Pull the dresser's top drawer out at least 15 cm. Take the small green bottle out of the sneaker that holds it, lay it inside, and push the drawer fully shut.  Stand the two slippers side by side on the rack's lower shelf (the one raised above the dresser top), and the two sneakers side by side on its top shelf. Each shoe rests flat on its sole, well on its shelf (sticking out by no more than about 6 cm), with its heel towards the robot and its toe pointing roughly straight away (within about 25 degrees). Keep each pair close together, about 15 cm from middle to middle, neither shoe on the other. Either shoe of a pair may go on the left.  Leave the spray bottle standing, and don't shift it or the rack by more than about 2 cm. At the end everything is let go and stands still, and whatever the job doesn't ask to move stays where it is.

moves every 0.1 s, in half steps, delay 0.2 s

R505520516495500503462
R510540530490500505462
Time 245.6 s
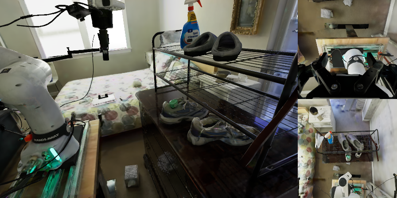C526 R451528402490599494526496404089e351461355

R516562549484500505465
R523574561481502507475
R525580568479502508484
R527580569479504508493
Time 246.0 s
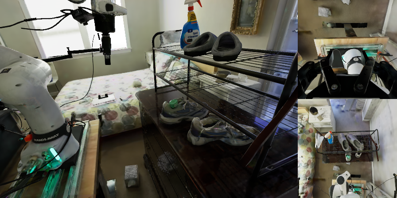C526 R452533405489599489527492404062e354459357

R529576570479504508500
R533572571479504508500
R532548554484502505500
R534550552484502505500
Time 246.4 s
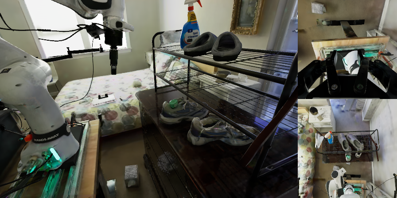C526 R453546414484596479528484405050e366453364

R535552555482502503500
R538562562480502502500
R532550552485502502500
R532554554485500502500
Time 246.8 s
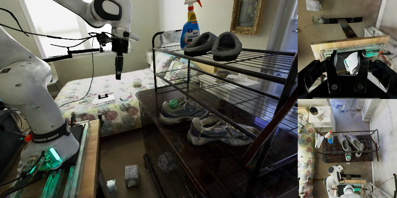C526 R455555421481594471528477407050e380449370

R533558556484500499500
R535566563482498499500
R529554555486500498500
R529560557487498496500
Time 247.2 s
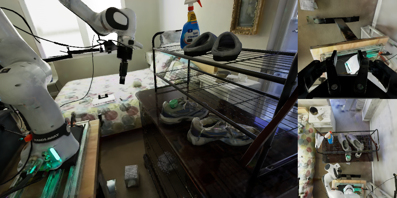C526 R457563427481591463530469410050e393448377

R528564559485498493500
R528572565484496491500
R520558558488496492500
R519562562486494490500
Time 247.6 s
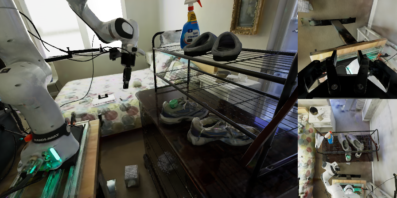C526 R460572433483588456531462413050e407450383

R520566563486492485500
R521574567485490481500
R516560557490494484500
R513566559491490483500
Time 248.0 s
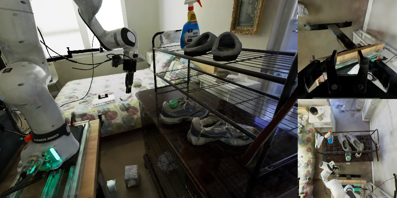C526 R462583440492585447533453418050e420456390

R516570557490488478500
R515572559489486474500
R512580562489482469500
R512584564488480465500
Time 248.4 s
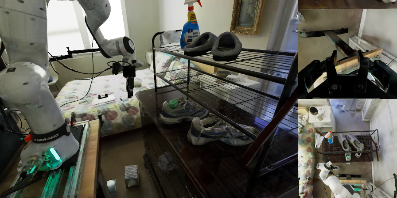C526 R462591446501582443534446423050e427461397

R513570552492484470500
R511570552490484470500
R515572553489482467500
R518556545490484472500
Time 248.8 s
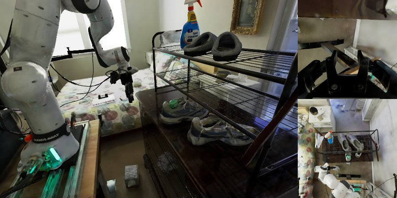C526 R461603453519577440534437430050e432469407

R513562548489484469500
R514566550486482464500
R516552543489484469500
R513560546487482467500
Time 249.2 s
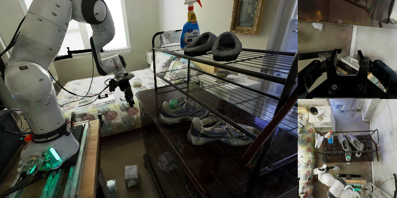C526 R462614459537570439532429437050e432479419

R514564550486482464500
R516552545489484467500
R516560549487484467500
R522564551488482465500
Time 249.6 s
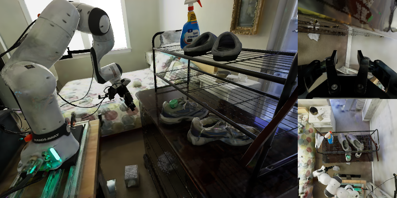C526 R462623464553561440527422444050e430489429

R524548543490486470500
R535544536492490477500
R543534530493494481500
R551526526496496484500
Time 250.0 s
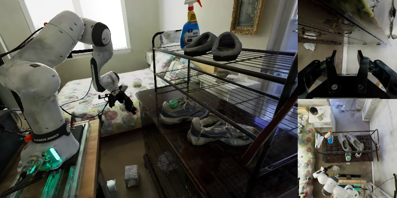C526 R463631469563552443523417450050e426499437

R549520523496498486500
R537514522497498489500
R531508520497498491500
R528504519497498491500
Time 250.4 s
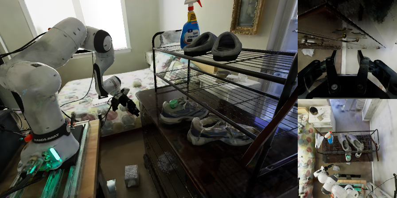C526 R469637471567548443519415451050e426507440

R526500516496498493500
R527500515496496493500
R528500513495496494500
R528500513495496494500
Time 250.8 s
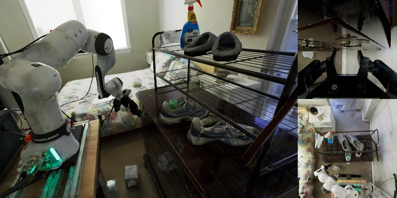C526 R471638472568547443518415451050e426509440

R523498513497496497500
R519498512
R513496512
R511496512
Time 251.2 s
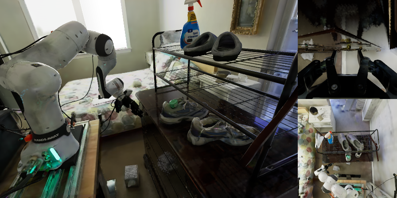C526 R473639472568546443517414451050e426511441

R511496512496498499460
R511496512496498499460
R509496511497498497460
R506498506497498497463
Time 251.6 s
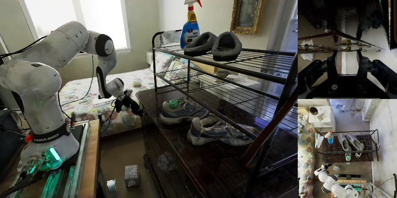C526 R474639472568546443517414452042e426511441

R503496503497498497472
R505490497497500497481
R506482494497502497490
R506482494499502498489
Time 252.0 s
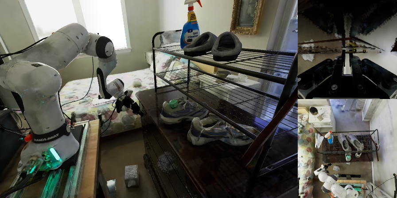C526 R474641474569545444518414452011e426513441

R506482494499502498489
R506482494
R506482494
R506482494
R506482494
R506482494
R506482494
R506482494
R506482494
R506482494
R506482494
R506482494
R506482494
R483482486
R463482478
R434482469
R406482459
R396482456
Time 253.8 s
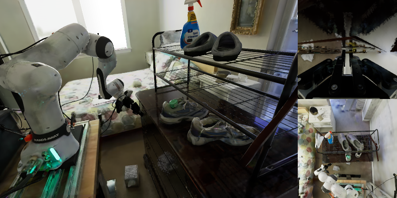C526 R473641474570545444518413453011e425513442

R380482449
R372484446
R382484449504506501490
R380484449504506501490
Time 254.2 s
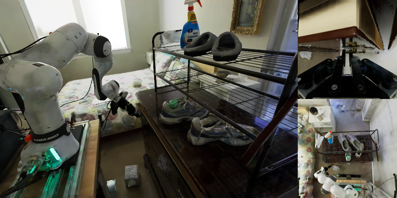C526 R464641471571543444517412455011e422512443

R380484449506506502490
R387484453506506502490
R391484454506506502490
R398484456506506502490
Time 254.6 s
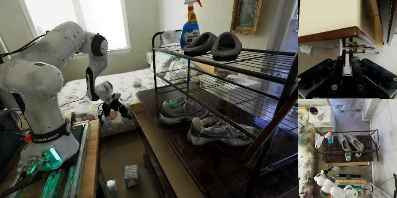C526 R451641466571542444517412455011e418510444

R408484459506506502490
R417484462506506502490
R429484466506506502490
R436484470506506502490
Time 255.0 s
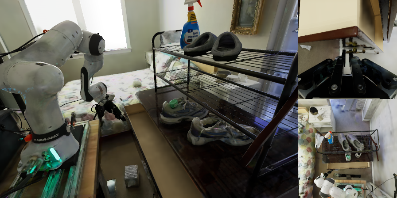C526 R441641463571542444517412455011e414508444

R442484472506506502490
R444484472506506502490
R444484472506506502490
R444484472506506502490
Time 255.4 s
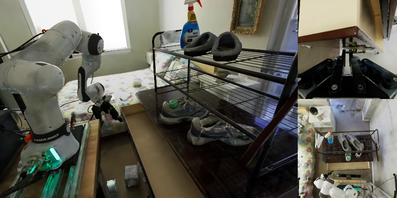C526 R437641461571542444517412455011e413508445

R442484472506506502490
R447484473506506502490
R453484475506506502490
R457484476506506502490
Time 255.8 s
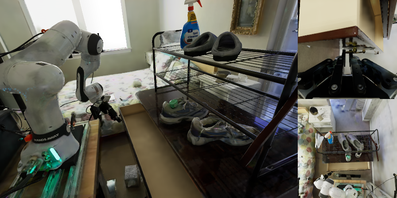C526 R434641460571542444517412455011e412508445

R461484478506506502490
R467484479506506502490
R472484481504506501490
R480484483504506501490
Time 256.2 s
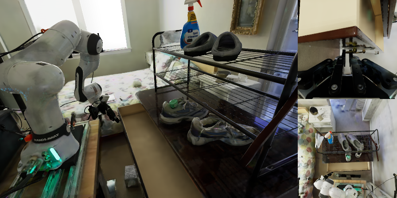C526 R432641459571543444517412455011e411508445

R488484486504504501490
R493484489
R499484491
R500484492
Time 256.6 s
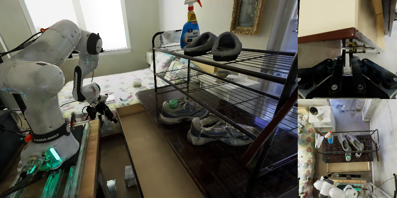C526 R429641458570544444518413454011e411507445

R500484492
R500484492501504498534
R500484492501504498534
R500486492501504498533
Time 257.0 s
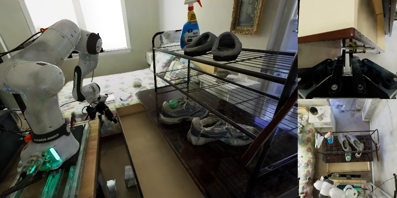C526 R429640458570544444518413454013e411506444

R501494496500500500524
R500500500500500500515
R498508506501498502506
R498516508
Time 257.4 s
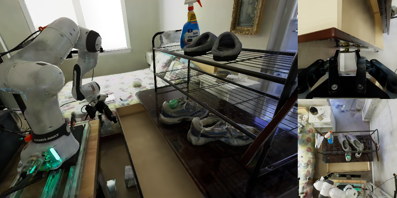C526 R429637456570543443515413453043e411504444

R500514508
R500514508
R500514508
R500514508
R500514506
R502514507
R491494514
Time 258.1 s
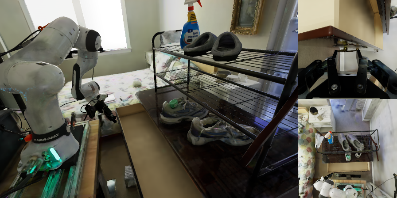C526 R428637456569544443516413453046e411503444

R478472523
R470440530
R467410532502500501500
R498386514507504504500
R527374494510504507500
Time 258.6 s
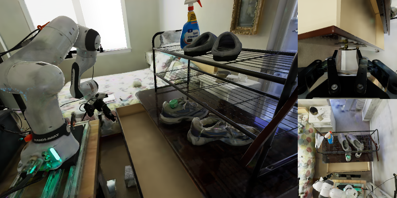C526 R426634460570546445517414451046e410501443

R564366469515506511500
R586366453519506514500
R594370445522506517500
R593370441524504518500
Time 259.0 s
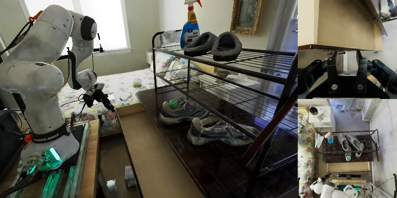C526 R431616463568551448518419443046e412484433

R588372443526502518500
R586372445526500518500
R587376447526498518500
R589378450526496518500
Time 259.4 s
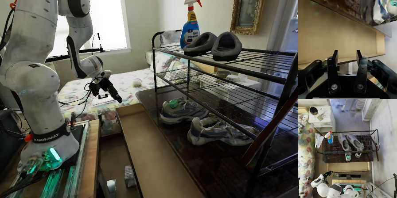C526 R445600460563561453521428434046e414467416

R592384453525494520500
R595386456525492520500
R598392459525490522500
R602394462525488522500
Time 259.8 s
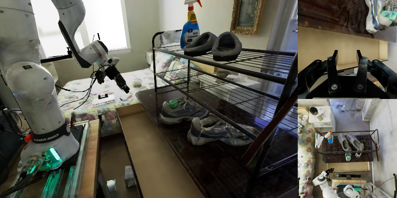C526 R461583455558572462527439425046e407454394

R602400467525486522500
R603402471525484522500
R602406473528484519500
R602406475529484515500
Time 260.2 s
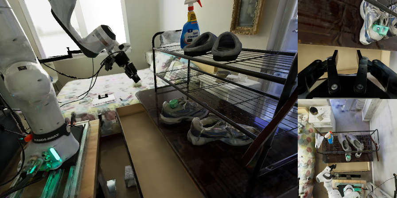C526 R478567451552582475536452420046e398449379

R604406475531484509500
R606404476530484505500
R606402476532486497500
R608400475535486494500
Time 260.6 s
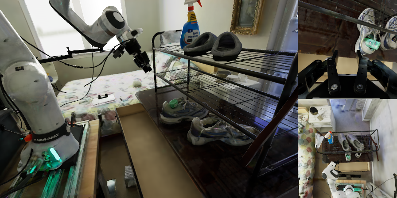C526 R497551446548588493546469417046e393448369

R609400473537488488500
R608398468538490485500
R609396466540492479500
R607396464541492477500
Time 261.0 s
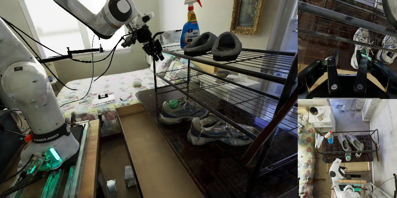C526 R511538442552585510549481415046e392448364

R603402465539492476500
R597406469536492478500
R579424480529492482500
R564440488523494486500
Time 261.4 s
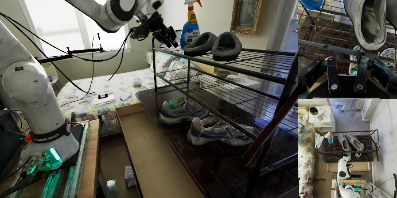C526 R527522436561574529549493413046e392448360

R540464500513494491500
R525482506508496494500
R516492509
R512496510
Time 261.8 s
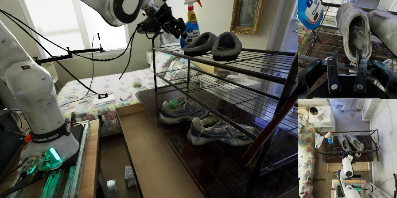C526 R535514432565565538551500414046e395449356

R510498507
R511498505
R511500504
R511500504
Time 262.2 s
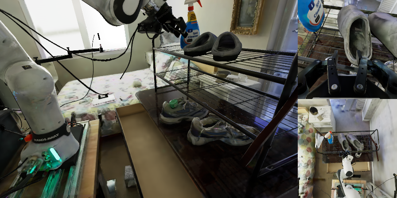C526 R535513433566564540551501414046e396449356

R510500503
R508500502
R504500501
hold
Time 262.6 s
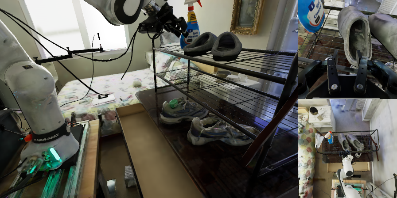C526 R536513433566564540552501414046e397449356

hold
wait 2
R511512505
R521524513
R533538521
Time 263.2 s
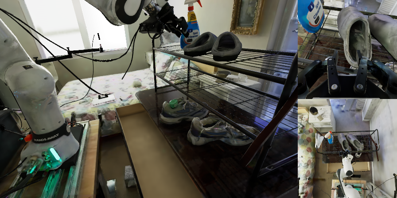C526 R537513433566564540552500414046e398449357

R544546528
R549550530
R553548531
R548542527
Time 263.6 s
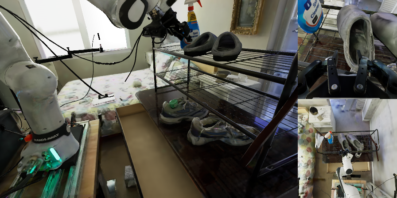C526 R541519436565564541552502414046e404449361

R543534524
R531520516
R518508510
R510500503
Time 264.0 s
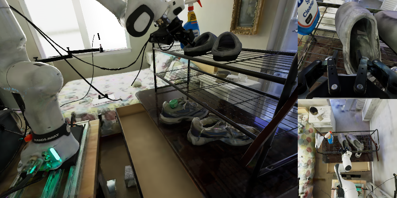C526 R547524439565564540552501414046e410450367

R504498499
R501500496499500502460
R501500498499500502460
R498502499499500502460
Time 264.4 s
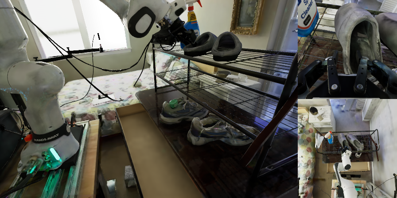C526 R548525440566564540552500414044e411450370

R498502499499500502468
R498502499499500502477
R500504494499500502484
R500504494499500502484
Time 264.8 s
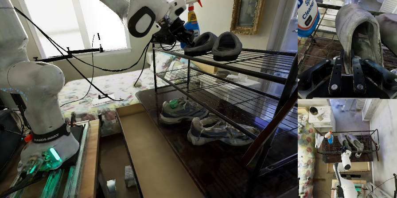C526 R548524441566564540552500415017e411450370

R499504496499500502484
R499504496
R499504496
R499504496
R499504496
R488484486
R478466476
R466442467
R458422458
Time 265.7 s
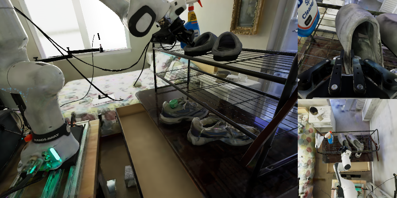C526 R548524441565565540552499415017e411450369

R458432474
R457448497507498498490
R462468514507496498490
R470484522505496497490
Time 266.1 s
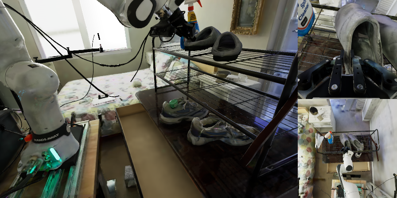C526 R547517433565566537550498414017e406449363

R476488522505498497490
R479488521
R483484516505498497490
R489486509
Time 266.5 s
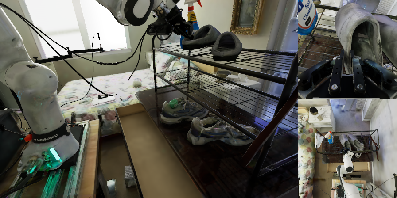C526 R544516434565566538551499414017e404449361

R495488503
R500494500
hold
hold
